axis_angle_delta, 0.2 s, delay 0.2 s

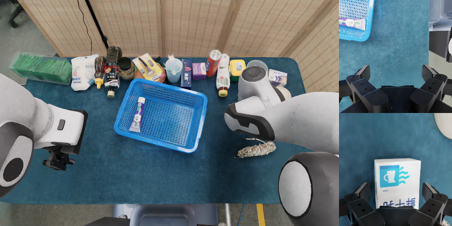R 563 -353 28, -6 -30 -95, -16 -94 31, 85. L 329 250 314, 0 1 -100, -100 0 0, 85. Camera 231 -21 843, 37 3 -93, 7 -100 0

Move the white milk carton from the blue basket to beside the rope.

right position: 0.0 -0.1 1.4; rotation: -0.24 -0.70 -0.67 0.2; gripper: 8.5
